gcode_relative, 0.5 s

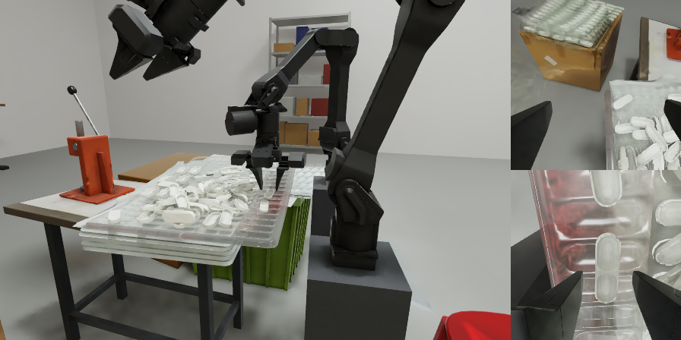R 183 -74 101, -2 -5 -100, 100 -6 -2, 37. L 356 214 368, 75 1 -66, 3 -100 2, 86. Camera 67 661 339, 20 -95 -25, -98 -20 0

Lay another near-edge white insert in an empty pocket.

T1 G91 G1 X-0.3 Y-0.6 Z-10.0 A0.2 B0.2 C-0.3 S11.8
